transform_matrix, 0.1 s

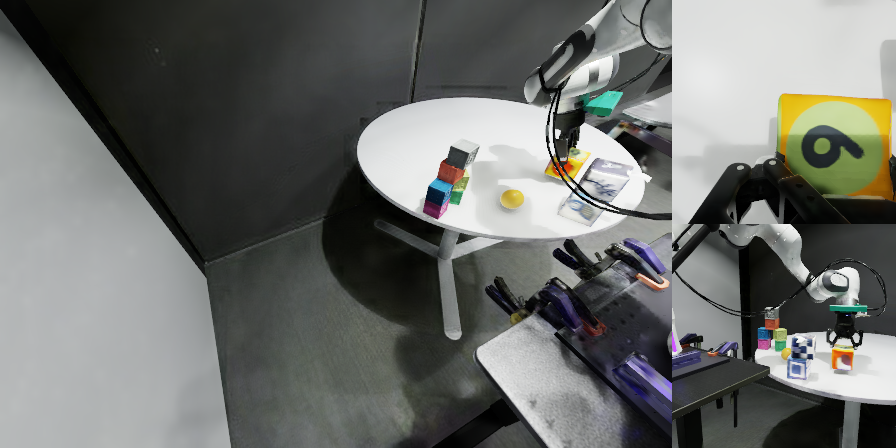R 502 -423 69, -39 -14 -91, -33 94 0, 71. Camera 132 545 598, 65 -26 -71, -43 -90 -7
matrix: -0.861 -0.329 -0.387 0.502 -0.299 0.944 -0.136 -0.423 0.410 -0.001 -0.912 0.069; gripper: 0.071

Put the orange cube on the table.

matrix: -0.863 -0.323 -0.389 0.501 -0.292 0.946 -0.137 -0.424 0.413 -0.004 -0.911 0.069; gripper: 0.031
